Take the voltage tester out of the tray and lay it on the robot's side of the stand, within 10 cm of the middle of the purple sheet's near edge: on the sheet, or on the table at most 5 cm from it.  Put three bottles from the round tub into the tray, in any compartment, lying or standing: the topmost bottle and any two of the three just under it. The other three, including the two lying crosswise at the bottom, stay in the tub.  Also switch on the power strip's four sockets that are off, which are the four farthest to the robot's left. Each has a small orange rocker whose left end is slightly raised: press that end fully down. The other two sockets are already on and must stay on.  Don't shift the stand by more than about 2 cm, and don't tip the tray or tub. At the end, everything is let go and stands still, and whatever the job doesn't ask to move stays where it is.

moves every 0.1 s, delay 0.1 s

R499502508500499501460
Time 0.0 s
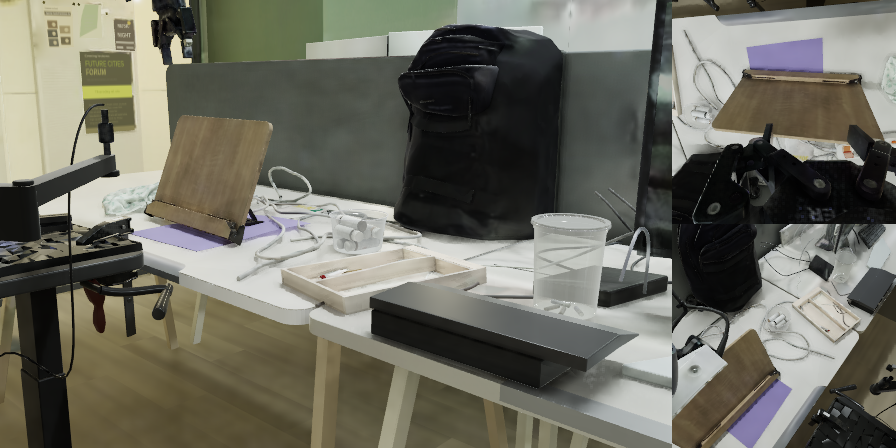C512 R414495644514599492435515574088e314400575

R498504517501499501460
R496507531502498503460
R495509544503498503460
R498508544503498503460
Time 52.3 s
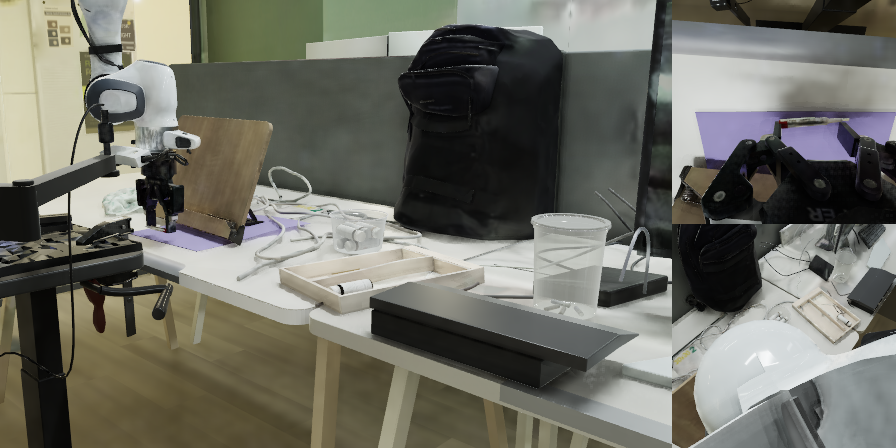C512 R406582612499600500426499568070e367416597

R515511499
R515509499
R515507498
R515504498
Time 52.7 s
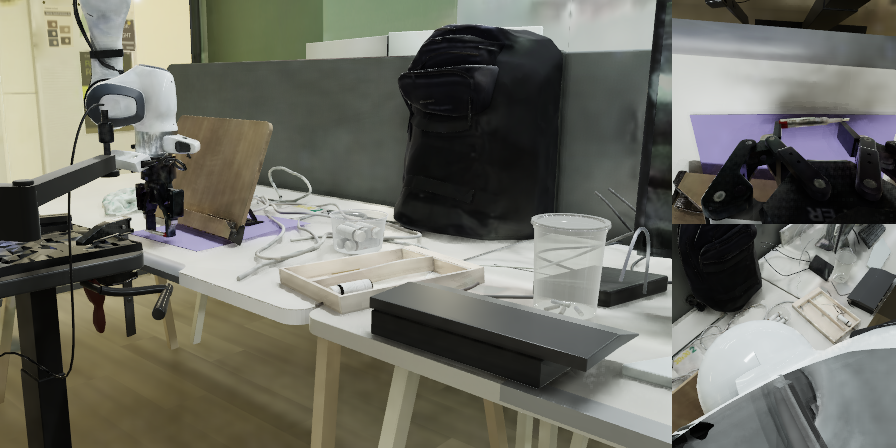C512 R406585613499600501426499567070e369417597

R515502498
R516501498
R515501498
R513502498
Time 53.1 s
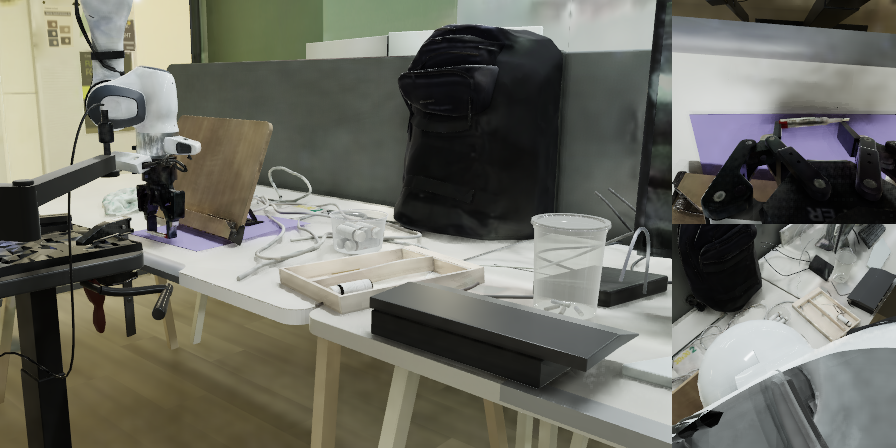C512 R408585612500600500426500568070e370418598

R508502498
R504502499
hold
hold
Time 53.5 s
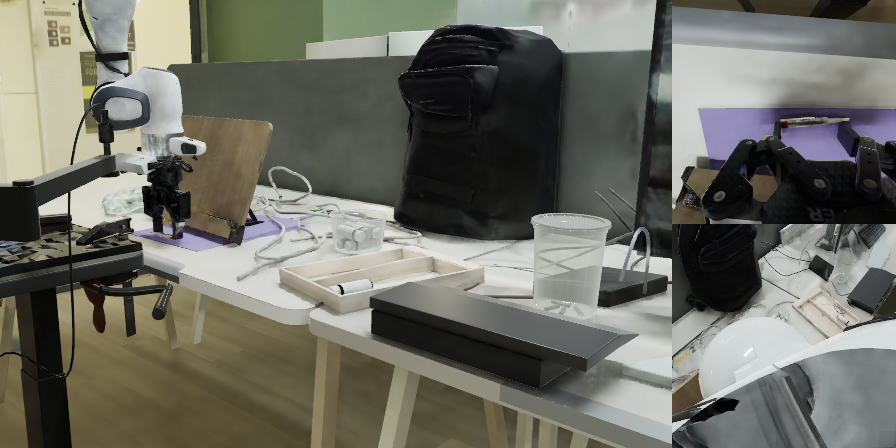C512 R410586612501600500426500567070e371419598

hold
hold
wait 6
R499498499500500501514
R499497499500500501510
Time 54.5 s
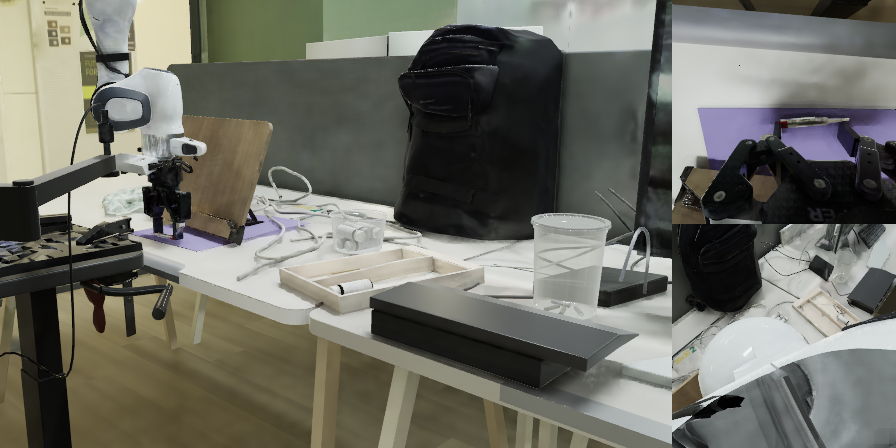C512 R410586612500600500426500567070e371419598

R499490499500500501510
R499483499500500501505
R499469499500503501500
R498456498500506501500
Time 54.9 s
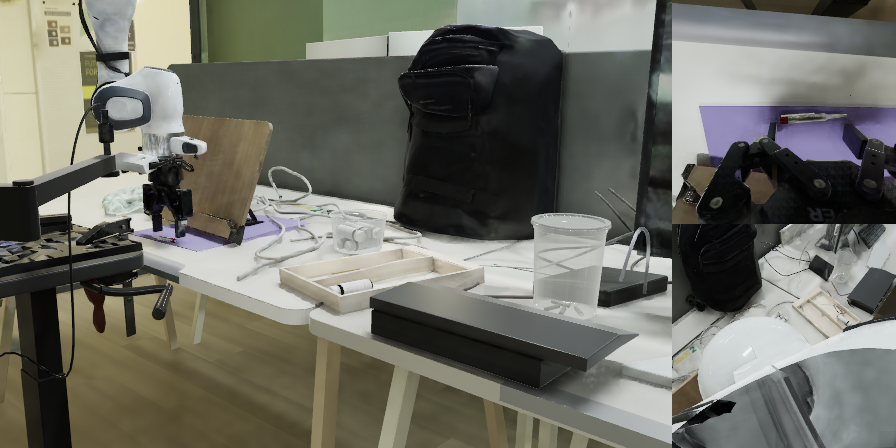C512 R411584612501600500426500567080e368417597

R501447493500514501500
R503442488500521501500
R510448479500526501500
R515456474500528501500
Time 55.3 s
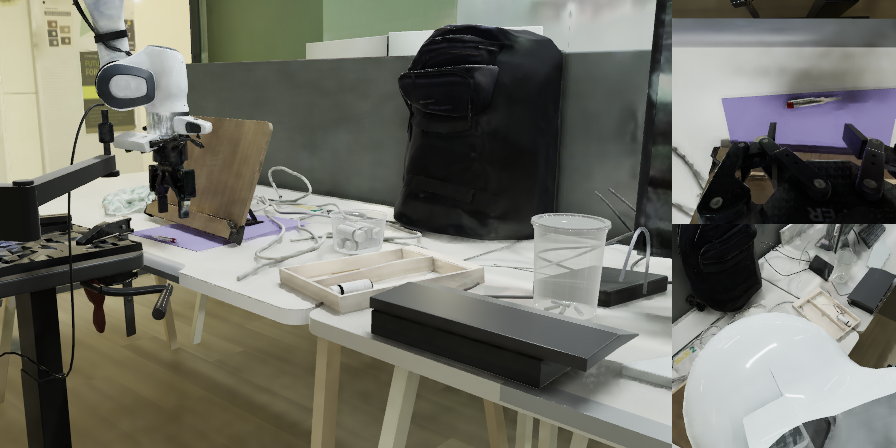C512 R414573611501600500433501574080e360411594

R512469477501523501500
R516480476501522502500
R522487475501522502500
R526491474501521502500
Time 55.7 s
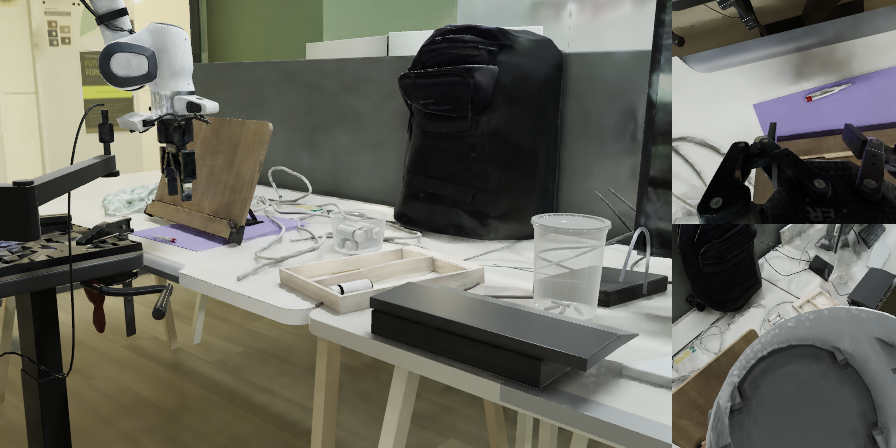C512 R421563602502600500452501588080e353407590

R531493472501522502500
R534495471501522502500
R534497472500522503500
R536499472500523503500
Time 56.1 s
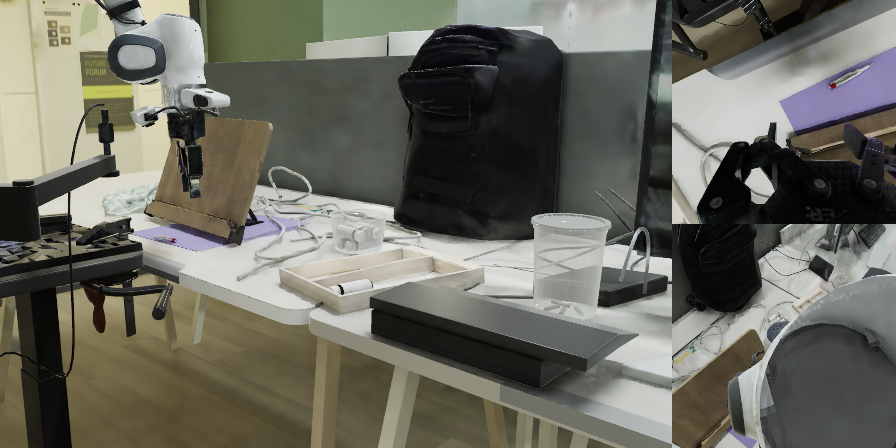C512 R430560593503600500468501595080e354407588

R537500473501523503500
R535501475501522503500
R538502476501523503500
R540502478501524503500
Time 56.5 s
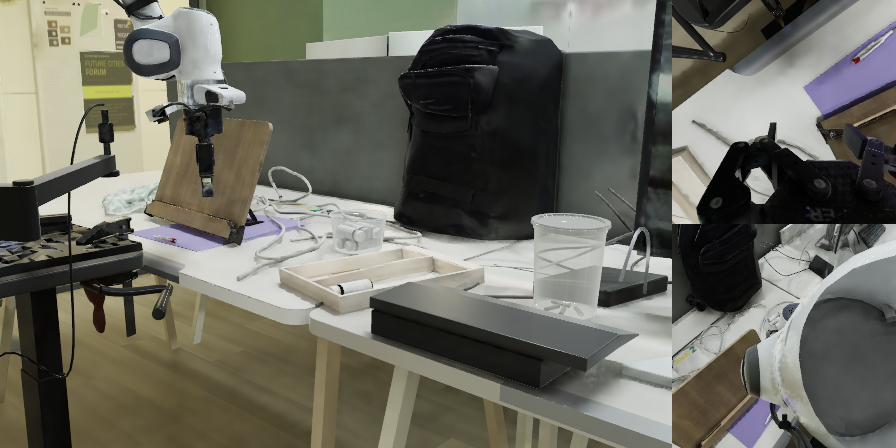C512 R440558584503600499487501599080e358409586

R537502482501522503500
R540503485501522503500
R543503486501524503500
R539504489501521503500
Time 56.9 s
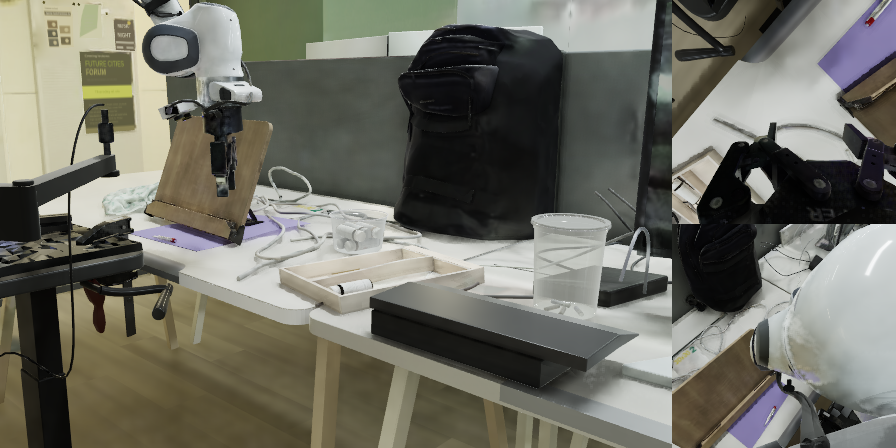C512 R450557577503600499506501600080e364412586

R542504491502522503500
R545505493502524503500
R540505496502522503500
R544505499501522503500
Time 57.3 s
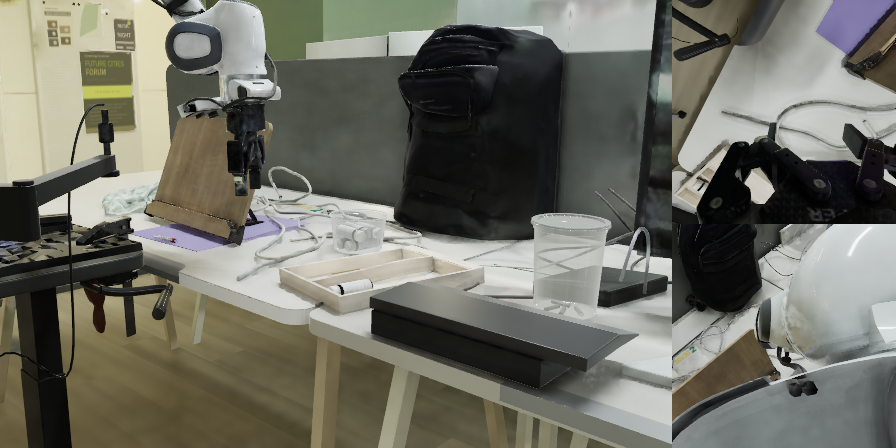C512 R462556574502600499525501597080e370416587

R546506502501523503500
R542506503501521502500
R545506507502522502500
R546507510502523502500
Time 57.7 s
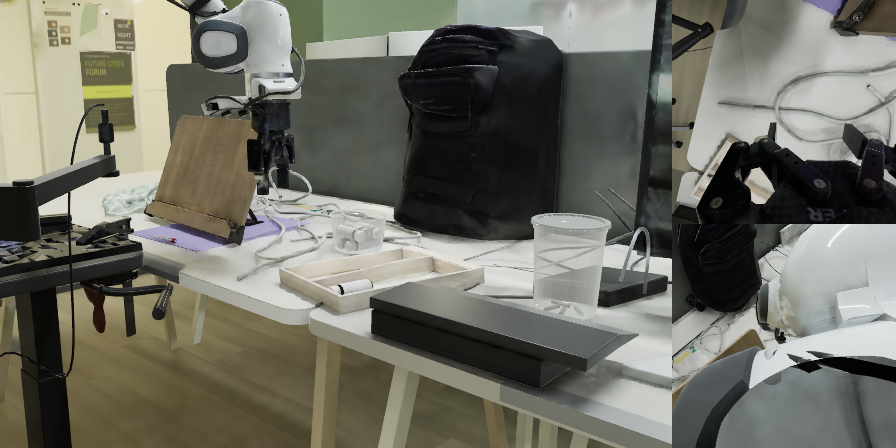C512 R473556573502600499542500591080e376422588

R543507511502521503500
R545507514501521503500
R547508517501522503500
R546508518501522502500
